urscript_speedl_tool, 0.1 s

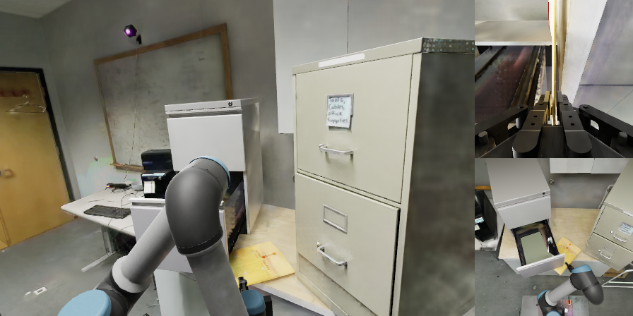R -35 677 816, -13 0 99, 0 100 0, 7. Camera 690, -2 23 97, 100 8 0

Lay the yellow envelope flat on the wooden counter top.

speedl(in_tool([0.008, 0.003, 0.008, 0.00, 0.00, 0.00]), a=5)
rq_move(255)
